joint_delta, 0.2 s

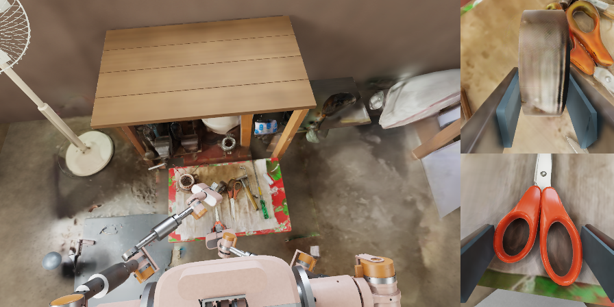R joints 114 -107 -147 -44 -20 50 62, 375 28 17, 57 8 -82, 13 -99 0, 65. L joints -111 -99 146 -51 -4 36 -15, 570 20 83, 44 -38 -81, -67 -74 -1, 29. Camera 1 -23 1516, 48 -3 -88, -10 -99 -2

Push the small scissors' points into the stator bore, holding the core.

R490550511402558524406495 L500500500500500500500496
